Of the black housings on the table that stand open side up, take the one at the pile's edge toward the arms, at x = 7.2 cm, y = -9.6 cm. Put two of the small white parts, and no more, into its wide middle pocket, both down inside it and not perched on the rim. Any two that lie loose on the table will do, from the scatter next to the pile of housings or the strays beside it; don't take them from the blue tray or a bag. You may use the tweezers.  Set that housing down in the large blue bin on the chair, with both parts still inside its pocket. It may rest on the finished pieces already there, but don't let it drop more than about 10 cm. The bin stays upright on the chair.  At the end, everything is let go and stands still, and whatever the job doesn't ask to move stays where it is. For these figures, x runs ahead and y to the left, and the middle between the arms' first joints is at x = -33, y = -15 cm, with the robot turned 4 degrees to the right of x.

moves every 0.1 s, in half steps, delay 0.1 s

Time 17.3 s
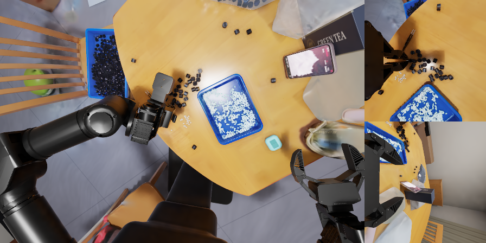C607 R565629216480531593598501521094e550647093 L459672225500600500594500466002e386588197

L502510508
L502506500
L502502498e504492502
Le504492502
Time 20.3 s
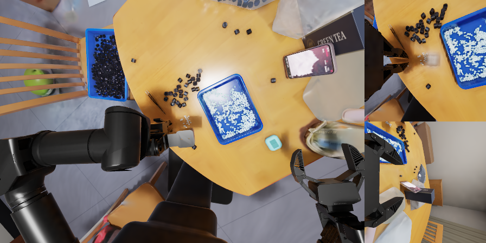C607 R565629216480531593598501521094e550647093 L457672207500600500502500400010e392586200

L493504474500540500500e486462497
L495514482500524500500e496458500
L490510498502508502500
L494502500
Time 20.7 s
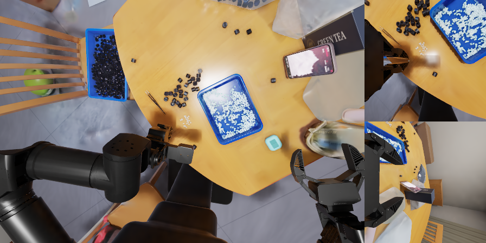C607 R565629216480531593598501521094e550647093 L456673203500600499482499402010e390581199

hold
hold
hold
L498510500502496500500
L500520500502492500500
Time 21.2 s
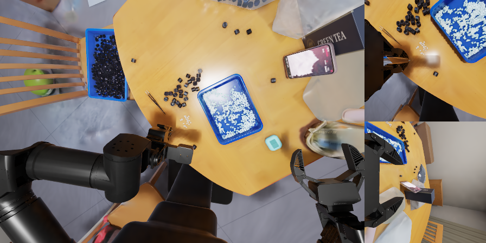C607 R565629216480531593598501521094e550647093 L456674203500600501483501401010e390581200

L500522494498494500500e508496504
L500516496e510478504
L496508504
L498508502
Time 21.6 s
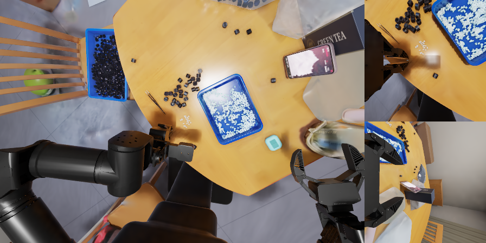C607 R565629216480531593598501521094e550647093 L456677203500600500486500401010e391580200

L500504500500500500490e510474504
L500502500500500500490e512464503
L496500502500500502495
hold
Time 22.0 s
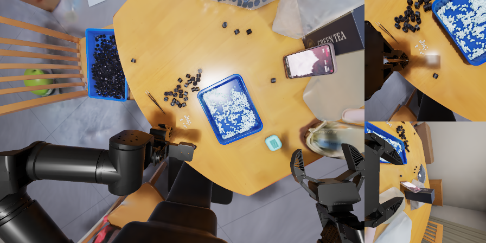C607 R565629216480531593598501521094e550647093 L456677203500600500486500401001e392576200

hold
hold
hold
L500484500
L500466502500498500500
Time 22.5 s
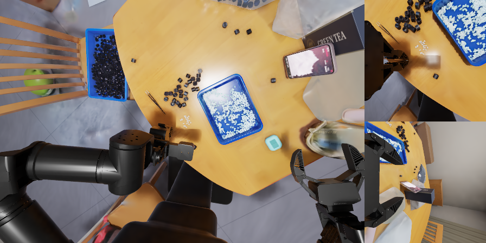C607 R565629216480531593598501521094e550647093 L456677202500600499486499401002e393575200

L502466510502488500500
L503476516502478500500e508466498
L503488526500460500500e512472499
L502492538502446502500
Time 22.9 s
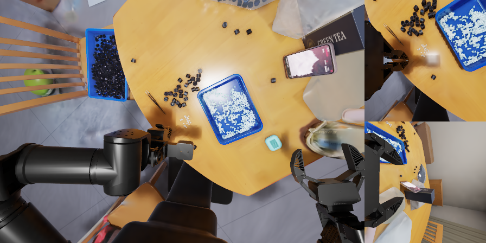C607 R565629216480531593598501521094e550647093 L457672204500600499503499400002e393571200

L502498544502438500500
L504500544502436500500
L500500544500434502500
L500500544500434502500
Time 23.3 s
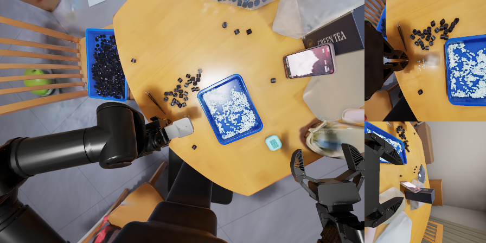C607 R565629216480531593598501521094e550647093 L458671211500600499547499412002e394569200

L500500546502434502500
L500500542502434502500
L500498540502436500500e484510497
L498498538500438500500e480518495
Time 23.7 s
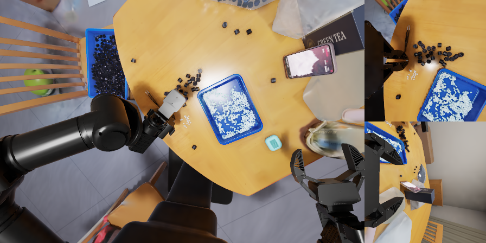C607 R565629216480531593598501521094e550647093 L459671220500600501583501444002e394568200

L499502526498454500500
L501502516500472500500
L500500508500486500500
hold
